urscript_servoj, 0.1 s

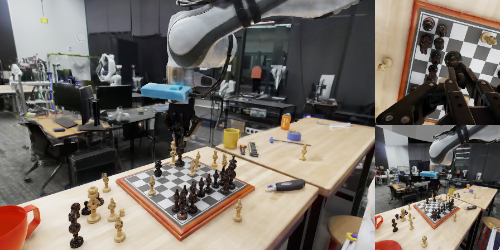R joints -1 -15 12 -129 3 116 87, 468 103 219, 1 0 -100, 97 23 0, 15. Camera 38 477 419, 71 -66 -25, -67 -74 4
servoj([-0.0132, -0.2633, 0.2167, -2.2463, 0.0456, 2.0223, 1.5200])
rq_move(209)

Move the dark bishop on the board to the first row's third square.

servoj([-0.0401, -0.4237, 0.1779, -2.3308, 0.0650, 1.9334, 1.5588])
rq_move(255)
